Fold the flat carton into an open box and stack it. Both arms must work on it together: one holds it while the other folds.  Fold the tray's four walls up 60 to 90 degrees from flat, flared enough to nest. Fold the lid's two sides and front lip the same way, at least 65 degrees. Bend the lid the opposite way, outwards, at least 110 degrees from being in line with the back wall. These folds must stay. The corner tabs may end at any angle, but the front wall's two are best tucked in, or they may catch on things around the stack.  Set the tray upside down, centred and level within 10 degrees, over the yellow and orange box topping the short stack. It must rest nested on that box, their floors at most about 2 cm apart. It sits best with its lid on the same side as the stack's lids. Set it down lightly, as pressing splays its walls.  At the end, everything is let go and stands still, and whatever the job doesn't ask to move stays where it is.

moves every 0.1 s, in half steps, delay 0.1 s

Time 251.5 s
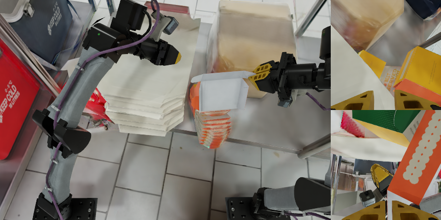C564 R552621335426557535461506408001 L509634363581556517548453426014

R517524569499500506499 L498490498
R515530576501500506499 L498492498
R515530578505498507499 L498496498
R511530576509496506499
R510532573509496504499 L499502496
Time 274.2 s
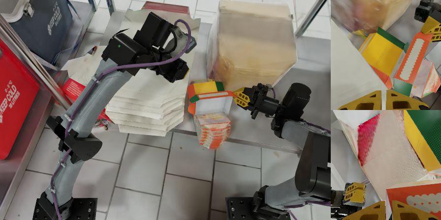C564 R556668349410506544483586453001 L515642355562574527560476424000

R499498514497506504499
R499498514498506502499
R498498512500506500499
R498498510
R498500510
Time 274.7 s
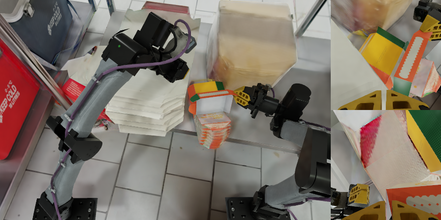C564 R556668350410504544480585452001 L515642355562574527560476424000

R498500510
R496502507
R497502505
R499502504
hold
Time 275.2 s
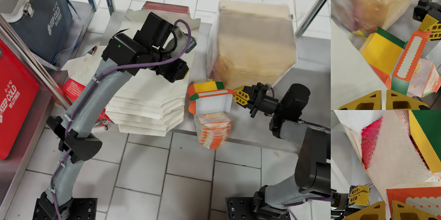C564 R555668351411505546480586452001 L515642355562574527560476424000

hold
hold
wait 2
R500500500500500500514
R500500500500500500511
R500500500500500500508
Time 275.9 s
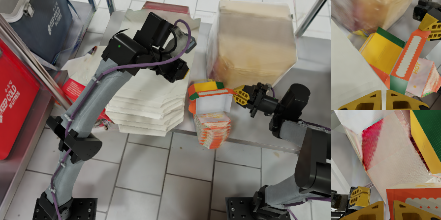C564 R556668351412505546480586452012 L515642355562574527560476424000

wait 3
R509498494
R521498488
R541498478496500501500
R559496469
R554500466482496500510
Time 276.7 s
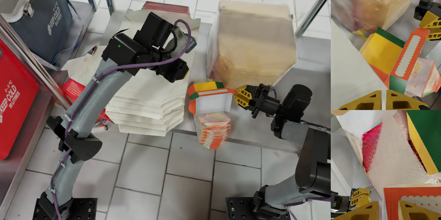C564 R561670350413507549478584450012 L515642355562574527560476424000

R539496467471494502510
R520496471463492503510
R509508465452494507505
R507518465443496509507
R506530471437500510505
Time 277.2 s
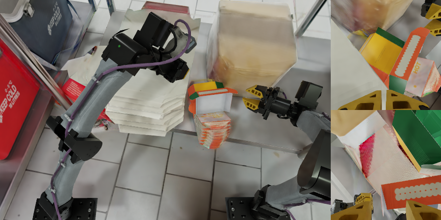C564 R567671350413517546481575436027 L515642355562574527560476424000

R502534472437502510507
R501528476439502508505
R503520484442502507507
R502516490444504507505
R500516488442504507507
